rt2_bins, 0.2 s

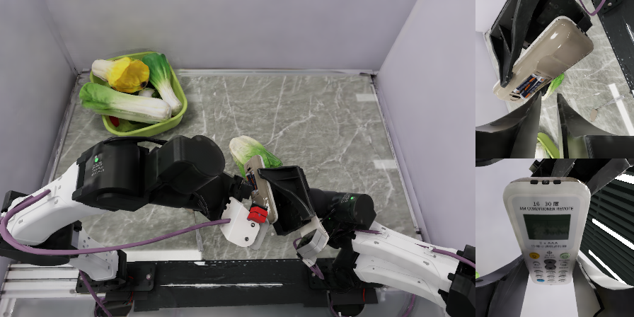R 88 -45 402, -18 85 50, 8 -49 87, 49. L 61 -14 417, 11 -76 -64, -75 36 -55, 20. Camera -186 11 961, 51 -3 -86, -2 -100 3

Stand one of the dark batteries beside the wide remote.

0 128 128 128 128 129 125 237 130 129 127 145 98 103 198
